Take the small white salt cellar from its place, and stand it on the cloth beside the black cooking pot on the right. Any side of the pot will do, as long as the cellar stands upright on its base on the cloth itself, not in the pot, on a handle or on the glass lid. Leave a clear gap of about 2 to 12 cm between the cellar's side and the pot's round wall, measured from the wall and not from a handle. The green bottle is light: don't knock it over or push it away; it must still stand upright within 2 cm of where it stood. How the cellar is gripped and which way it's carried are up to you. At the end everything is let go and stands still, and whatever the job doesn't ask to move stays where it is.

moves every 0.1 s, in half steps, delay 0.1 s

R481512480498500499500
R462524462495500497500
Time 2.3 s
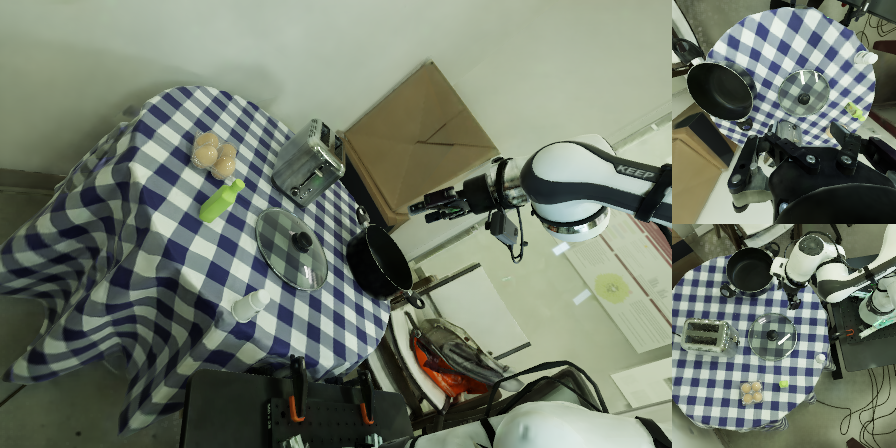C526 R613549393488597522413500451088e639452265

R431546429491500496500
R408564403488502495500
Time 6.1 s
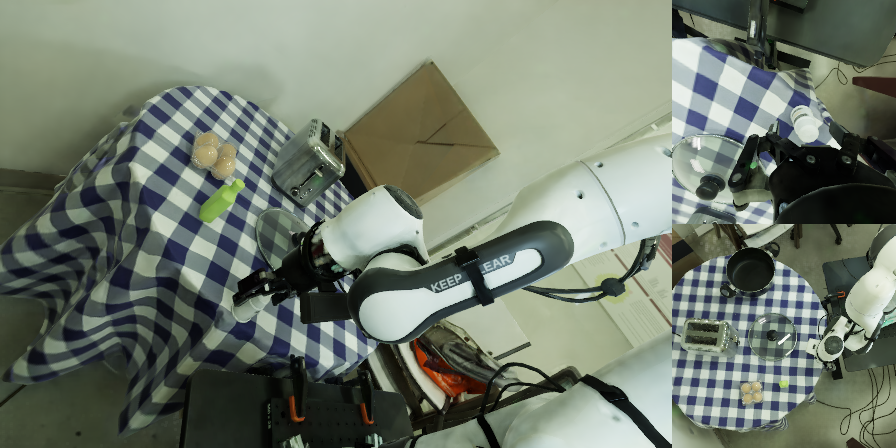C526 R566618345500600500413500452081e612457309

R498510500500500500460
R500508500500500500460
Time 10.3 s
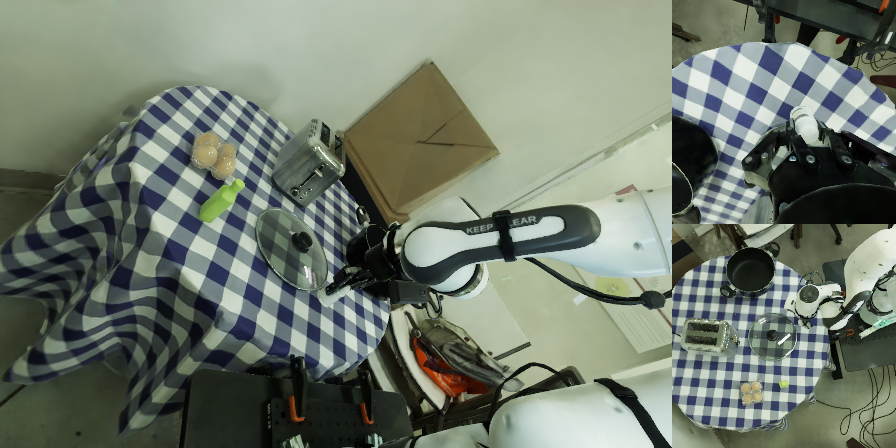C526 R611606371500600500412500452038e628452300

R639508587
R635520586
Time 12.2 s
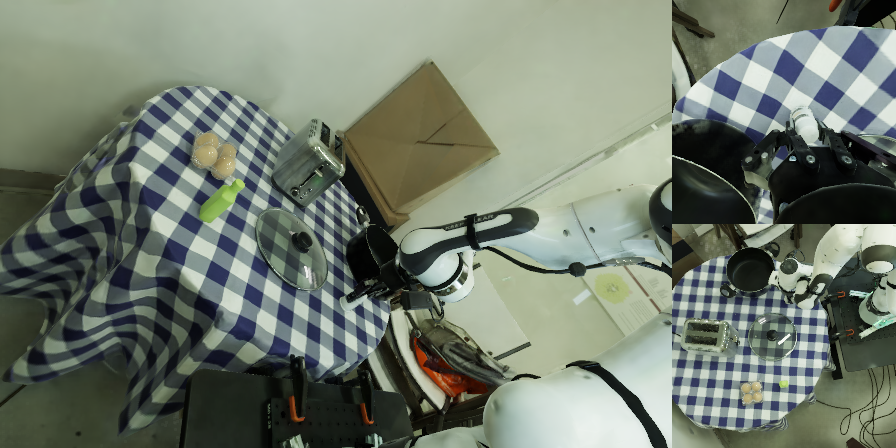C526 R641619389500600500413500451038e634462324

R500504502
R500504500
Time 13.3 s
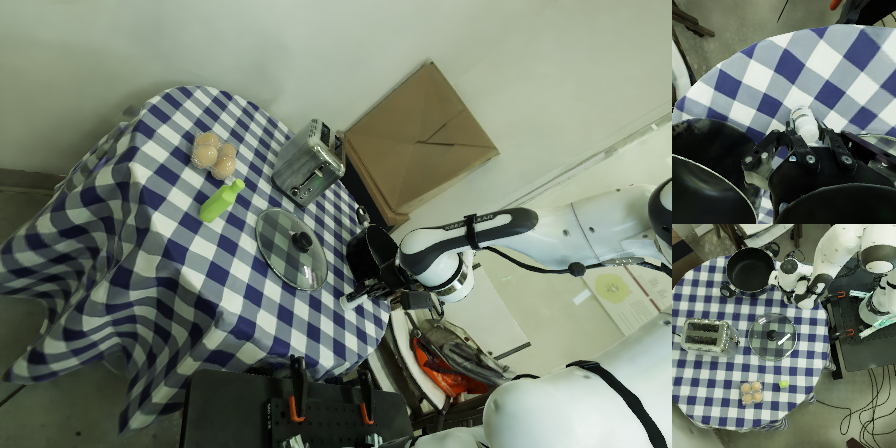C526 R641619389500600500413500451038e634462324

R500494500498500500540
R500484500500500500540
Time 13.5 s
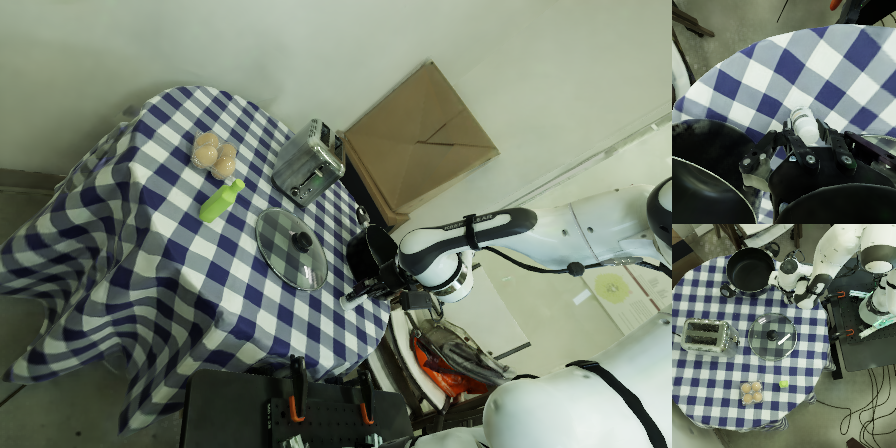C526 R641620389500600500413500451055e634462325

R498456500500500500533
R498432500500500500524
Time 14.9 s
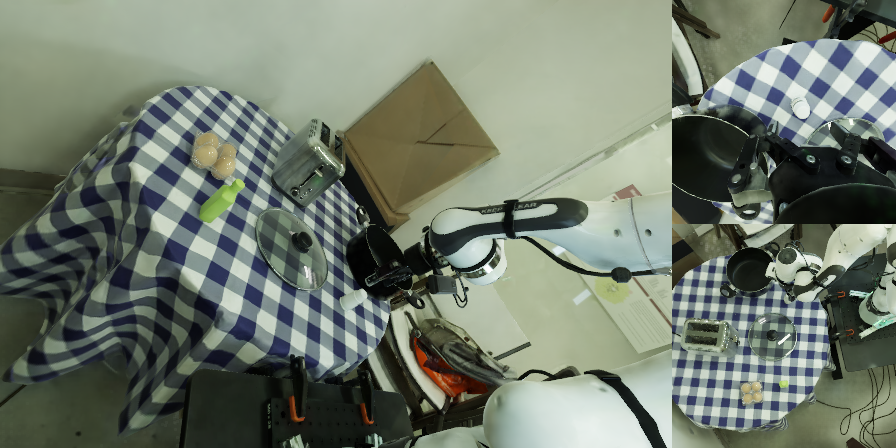C526 R642601391500600500413500451088e634454308

R496484493
R499492496
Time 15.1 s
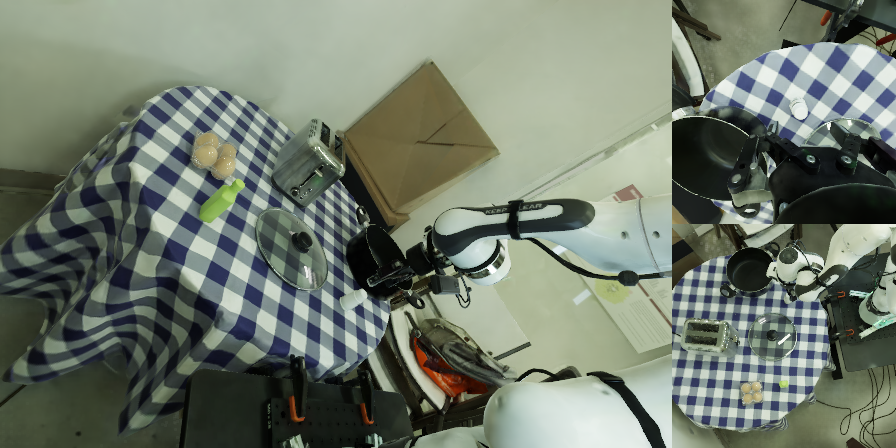C526 R641598389500600500413500451088e634453305

hold
R502504501
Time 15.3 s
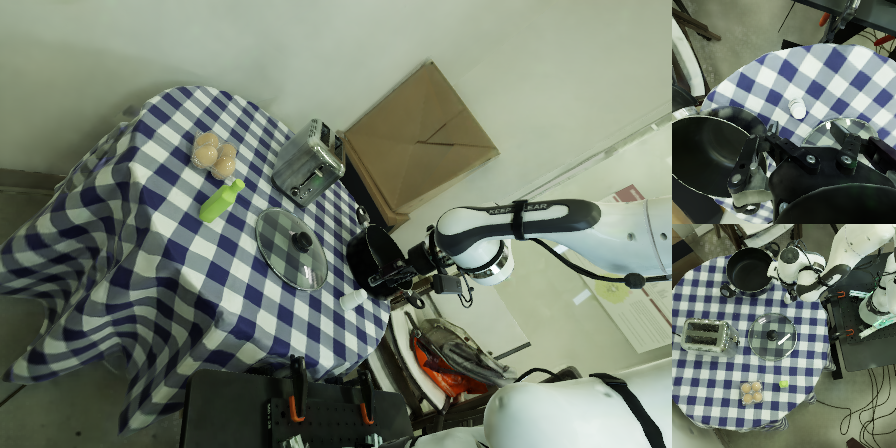C526 R641598389500600500413500451088e634453304

R501506504
R501506506
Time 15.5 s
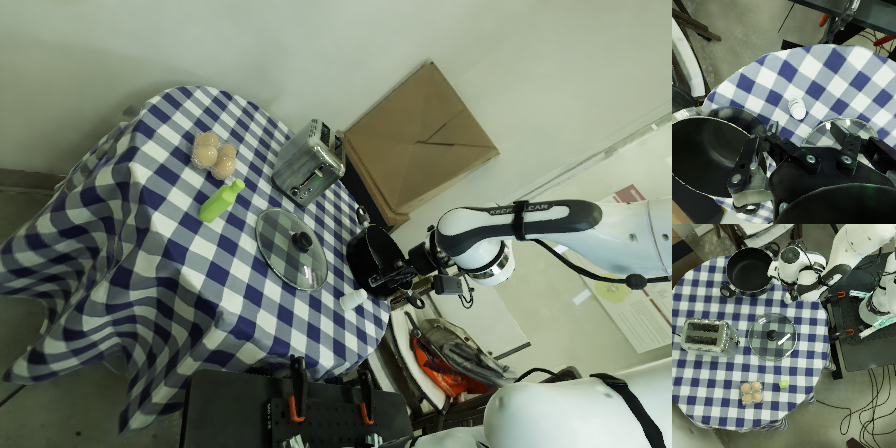C526 R641598389500600500413500451088e634453304

R501506506
R501506506
R501506506
R501504506
R501504506
R501502506
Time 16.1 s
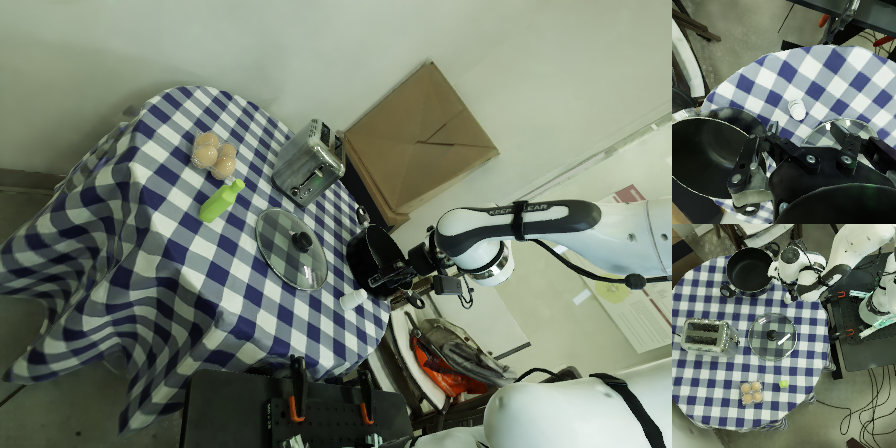C526 R641598388500600500413500451088e634453304

R500500508
R499500506
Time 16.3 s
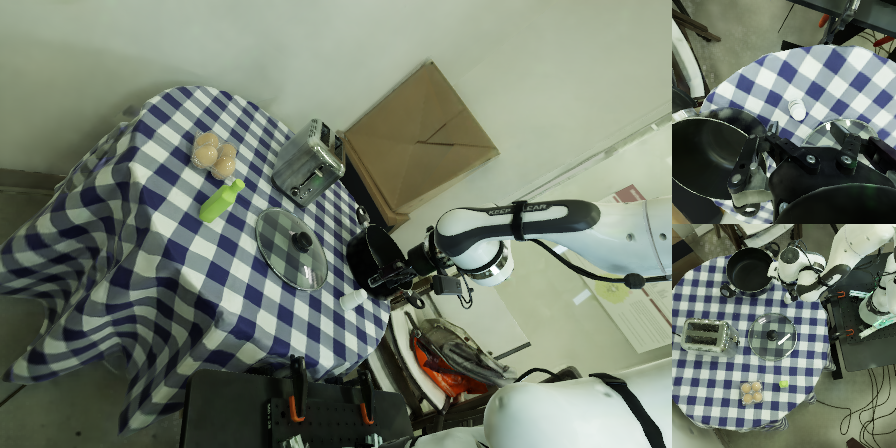C526 R641598389500600500413500451088e634453304

R501500504
hold
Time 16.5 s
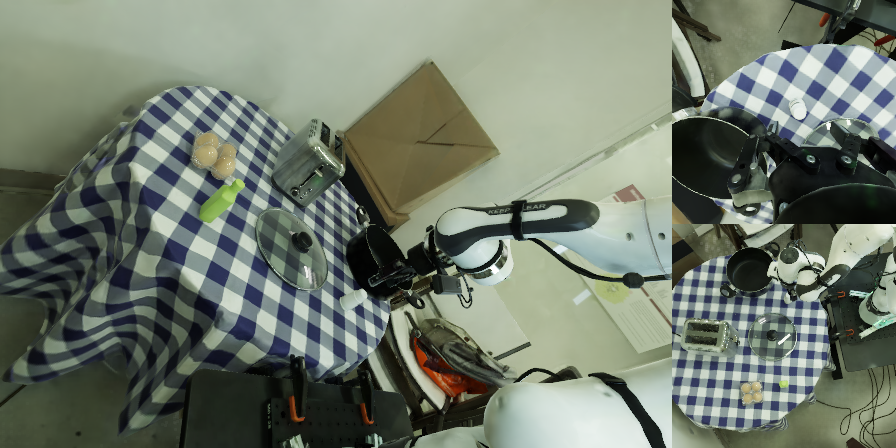C526 R641598389500600500413500451088e634453305

hold
hold
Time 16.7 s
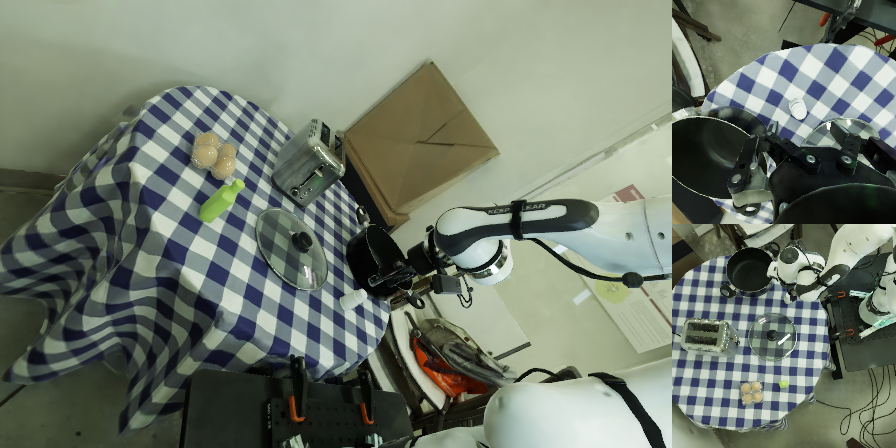C526 R641598389500600500413500451088e634453305

hold
hold
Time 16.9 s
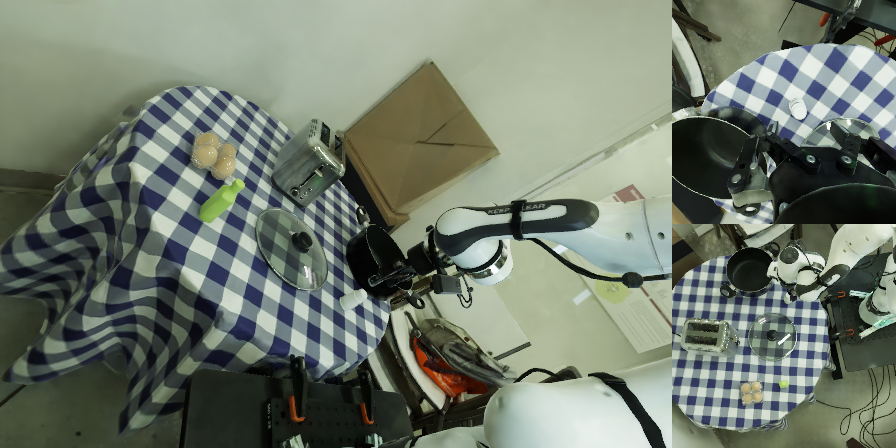C526 R641598389500600500413500451088e634453305

hold
hold
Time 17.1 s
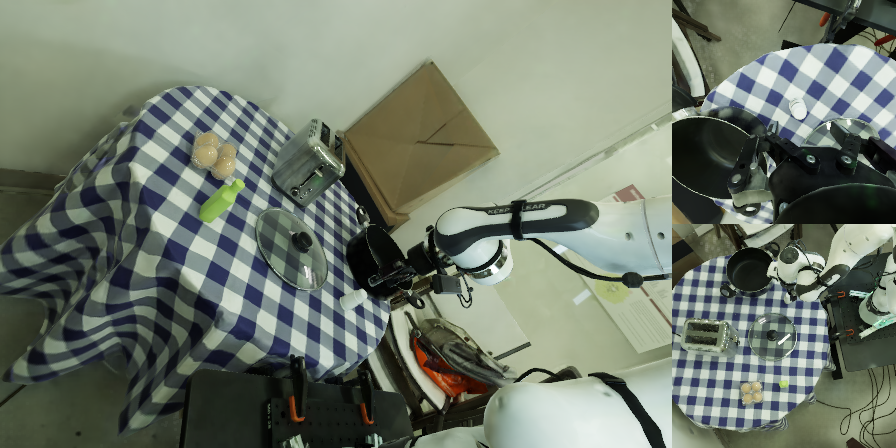C526 R641598389500600500413500451088e634453305

hold
hold
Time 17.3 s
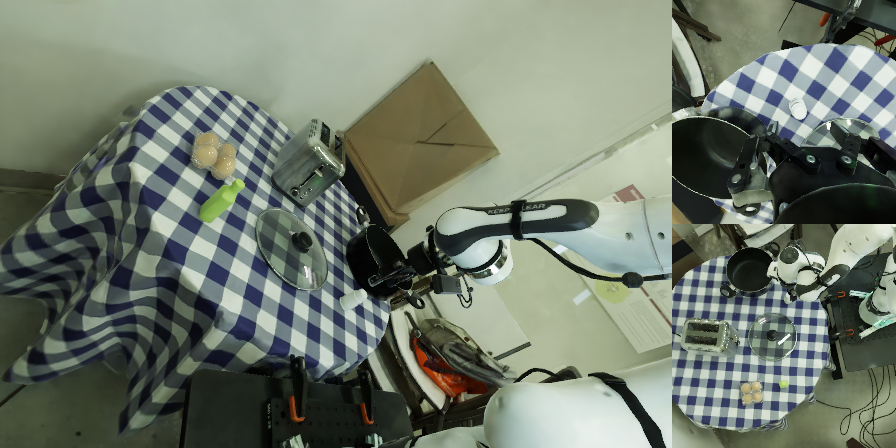C526 R641598389500600500413500451088e634453305

hold
hold
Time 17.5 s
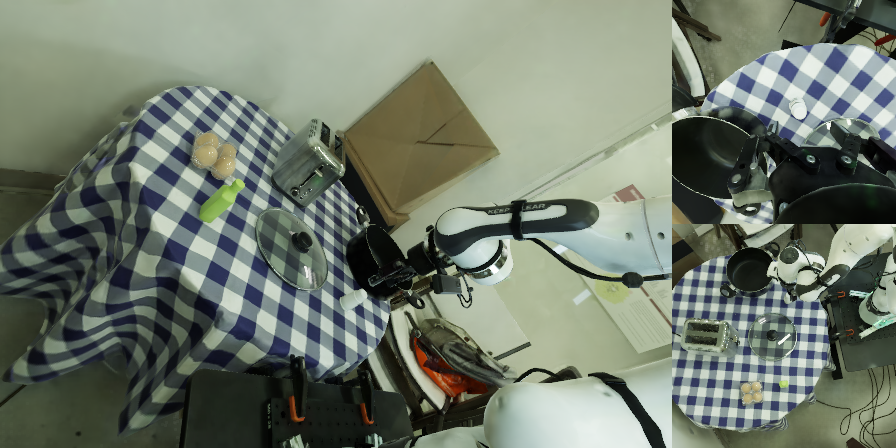C526 R641598389500600500413500451088e634453305

hold
hold
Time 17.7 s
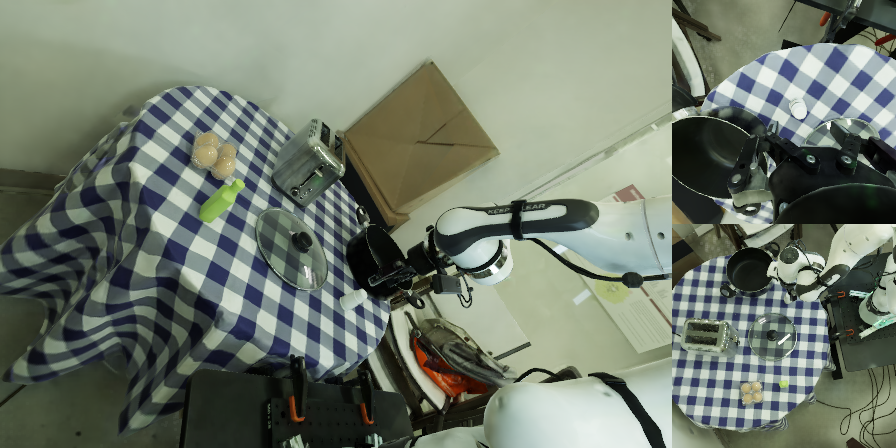C526 R641598389500600500413500451088e634453305

done
